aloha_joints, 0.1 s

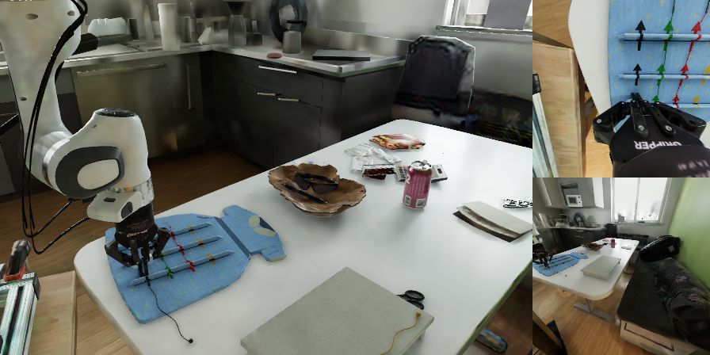R joints 44 17 -1 -160 14 179 111, 279 226 20, 0 0 -100, 99 14 0, 8. Camera 277 -510 572, 32 84 -44, 93 -36 0
[0.768, 0.302, -0.021, -2.788, 0.244, 3.116, 1.930, 0.09]

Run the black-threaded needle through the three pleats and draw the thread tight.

[0.767, 0.302, -0.021, -2.788, 0.244, 3.116, 1.929, 0.00]
